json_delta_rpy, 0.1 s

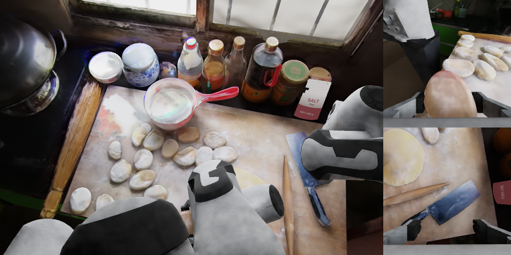R 458 -260 118, 0 0 -100, 98 -18 0, 78. L 221 64 32, -19 66 -72, 93 35 8, 62. Camera 85 23 889, 44 9 -89, 20 -98 0

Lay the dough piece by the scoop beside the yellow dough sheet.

{"left": {"position": {"x": 0.4, "y": -0.2, "z": 0.0}, "grip": 0.93}}
